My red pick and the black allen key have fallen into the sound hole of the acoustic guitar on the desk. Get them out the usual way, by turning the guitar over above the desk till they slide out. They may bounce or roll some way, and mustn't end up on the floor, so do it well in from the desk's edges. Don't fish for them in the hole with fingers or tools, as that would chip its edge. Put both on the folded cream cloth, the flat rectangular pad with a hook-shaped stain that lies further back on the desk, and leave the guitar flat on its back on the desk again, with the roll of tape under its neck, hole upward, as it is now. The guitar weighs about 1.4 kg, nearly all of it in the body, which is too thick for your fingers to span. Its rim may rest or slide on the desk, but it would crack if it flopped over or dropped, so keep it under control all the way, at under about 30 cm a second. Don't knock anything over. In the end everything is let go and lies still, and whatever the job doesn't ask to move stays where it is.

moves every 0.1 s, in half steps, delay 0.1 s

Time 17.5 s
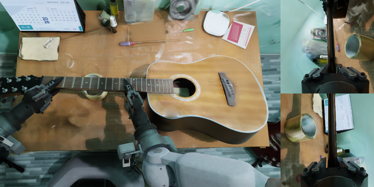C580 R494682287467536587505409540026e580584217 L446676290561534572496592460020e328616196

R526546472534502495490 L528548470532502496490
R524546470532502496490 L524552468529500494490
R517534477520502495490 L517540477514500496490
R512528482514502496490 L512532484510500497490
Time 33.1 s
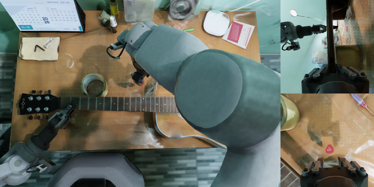C580 R510706296506600494567500575039e533560254 L454694278563501577500600499020e344639189

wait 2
R498512500
R496524501
R494542499e464522515
R492552499e456528516
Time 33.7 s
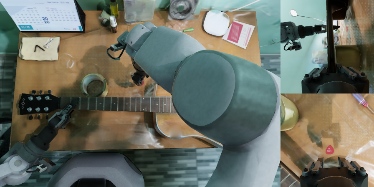C580 R509709296506600494567501574039e532563254 L454694278563501577500600499020e344639189

R498540500
R501526504
R499514508
R498510502
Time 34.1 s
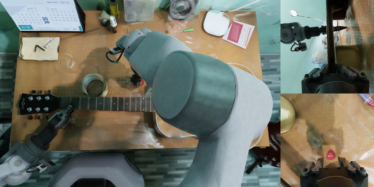C580 R508716296506600494567500575039e526567257 L454694278563501577500600499020e344639189

R498506500e476498505
R498506500e475496506
R500506500
R500508500
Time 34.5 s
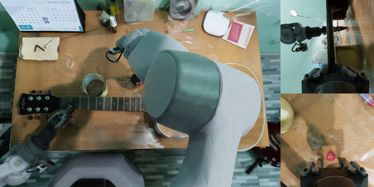C580 R508717297506600494567501574039e523567257 L454694278563501577500600499020e344639189

R500508500502500500489
R500508500502500500489
R497508496500498500492
R495508493e486502504
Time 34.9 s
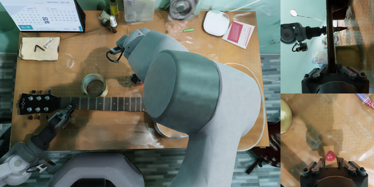C580 R509717298507600495567499574029e523567257 L454694278563501577500600499020e344639189

R495508493e484502504
R495508493
R493508491498500502494
R493508491498500502494
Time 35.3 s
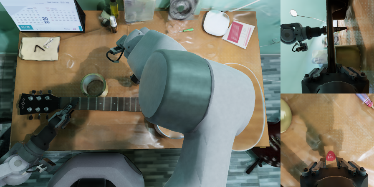C580 R509717298507600495567499575027e522567258 L454694278563501577500600499020e344639189

R493508491
R493508491
R493498491
R493488491
R481464497498500500507
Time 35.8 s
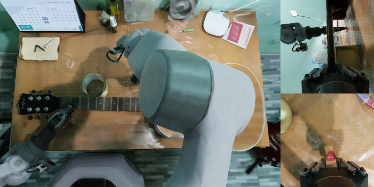C580 R509717297507600494567500575025e521566257 L454694278563501577500600499020e344639189

R471444508
R473462510
R488490502
R501502494
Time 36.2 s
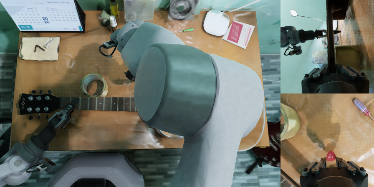C580 R505709299506600494567500575025e520560257 L454694278563501577500600499020e344639189

R501502496
R501502496
hold
hold
